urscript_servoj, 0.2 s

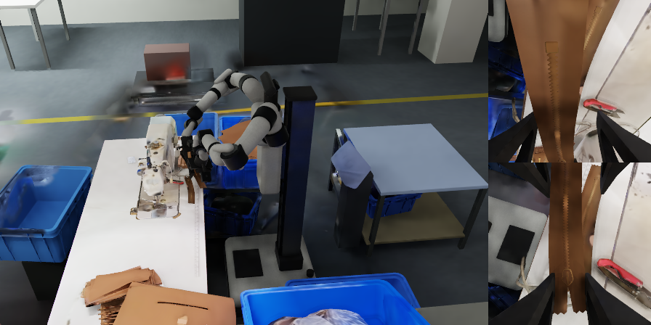R joints -52 68 -64 -125 17 12 -53, 393 -58 83, -9 59 -80, 95 29 10, 26. L joints -68 48 -77 -132 -116 -66 -11, 370 35 79, 27 -18 -95, 93 29 21, 50. Torso joints 520. Base. Camera 322 1642 1245, -9 -82 -56, -99 11 0
servoj([-0.9154, 1.1798, -1.1169, -2.1868, 0.2986, 0.2085, -0.9321]) # right
rq_move(182) # right
servoj([-1.1914, 0.8393, -1.3386, -2.2970, -2.0246, -1.1476, -0.1958]) # left
rq_move(113) # left
set_torso([0.520])
set_base([0.000, 0.000, 0.0000])

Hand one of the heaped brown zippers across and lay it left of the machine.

rq_move(199) # right
servoj([-1.1927, 0.8393, -1.3386, -2.2970, -2.0241, -1.1476, -0.1958]) # left
rq_move(117) # left
set_base([0.000, 0.000, 0.0001])
